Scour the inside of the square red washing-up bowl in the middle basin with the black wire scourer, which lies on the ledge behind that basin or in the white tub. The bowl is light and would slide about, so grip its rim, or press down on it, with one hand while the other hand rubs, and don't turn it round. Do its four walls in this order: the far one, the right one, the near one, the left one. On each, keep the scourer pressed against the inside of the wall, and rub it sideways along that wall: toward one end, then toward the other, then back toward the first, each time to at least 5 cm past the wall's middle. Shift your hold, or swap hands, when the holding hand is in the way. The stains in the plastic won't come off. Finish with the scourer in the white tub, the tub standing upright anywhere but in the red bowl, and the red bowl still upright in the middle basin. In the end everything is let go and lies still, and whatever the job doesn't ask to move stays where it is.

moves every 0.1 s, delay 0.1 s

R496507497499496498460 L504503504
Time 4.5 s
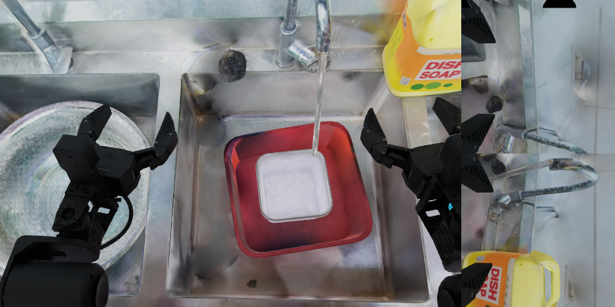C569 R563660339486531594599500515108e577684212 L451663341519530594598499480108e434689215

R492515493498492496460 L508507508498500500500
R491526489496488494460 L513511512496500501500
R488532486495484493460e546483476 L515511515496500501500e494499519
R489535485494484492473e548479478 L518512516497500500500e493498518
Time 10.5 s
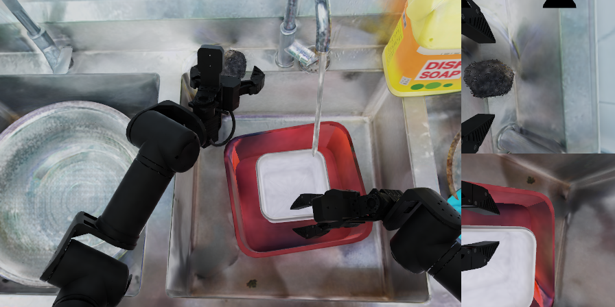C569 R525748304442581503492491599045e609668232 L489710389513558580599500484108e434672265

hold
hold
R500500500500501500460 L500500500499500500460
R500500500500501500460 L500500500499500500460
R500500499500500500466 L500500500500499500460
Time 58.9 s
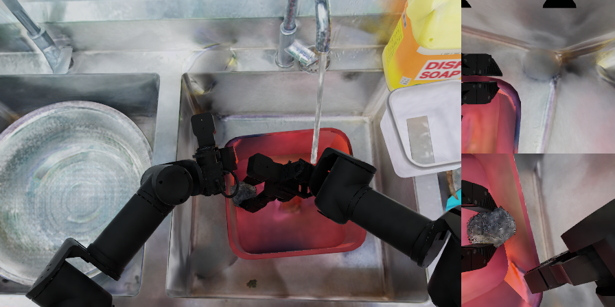C569 R493765321439580502516510598047e581667263 L480755347501592538599493514008e426677256

R496498470497499501490 L503500499
R496498471 L503500499
R496497466498499502490 L502500499
R496498463497499502490 L502500499
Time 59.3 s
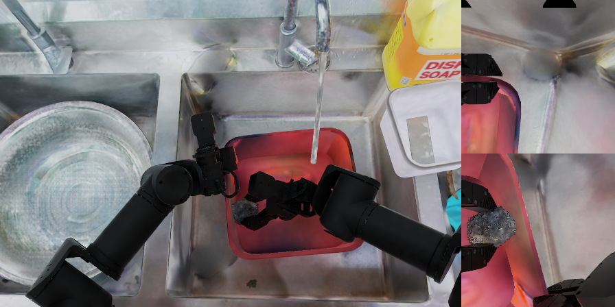C569 R494765308439580499516513598047e588668258 L480755347501592538599493514008e426677256

R496498472498499501490 L502500499
R495497476 L502500499
R494497493 L502500499
R493497507e492504500 L502500499
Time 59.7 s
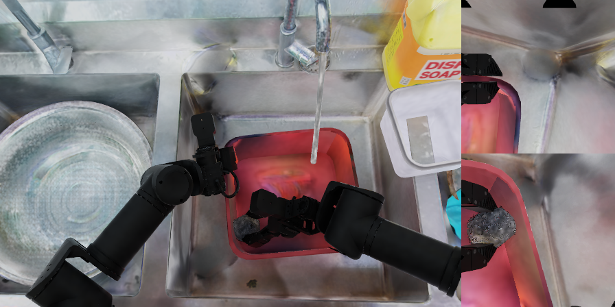C569 R494765301440580498516515598047e591668255 L480755347501592538599493514008e426677256

R492496524502499502490e485503506 L502500499
R491495535503500502490 L503500499
R491494535503500502490 L503500499
R490493536504500502490 L502500499
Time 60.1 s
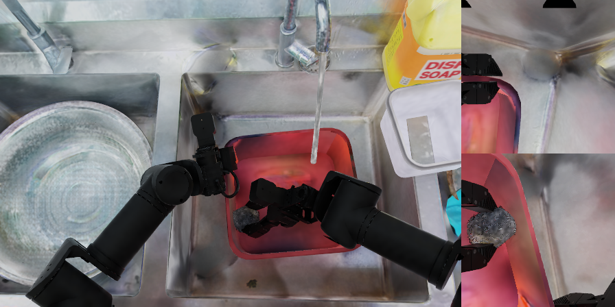C569 R494766311439580499515513598047e586668258 L480755347501592538599493514008e426677256

R491494538504500502490 L502500499
R491494540504499502490 L503500499
R491494529503499501490 L503500499
R492494529 L502500499
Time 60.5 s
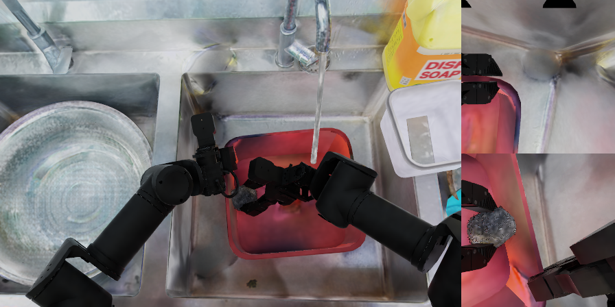C569 R493766324439579501514509599047e577667264 L480755347501592538599493514008e426677256

R492495534503500502490 L502500499
R491494535504500502490 L503500499
R492495525 L503500499
R493495521502500501490 L502500499
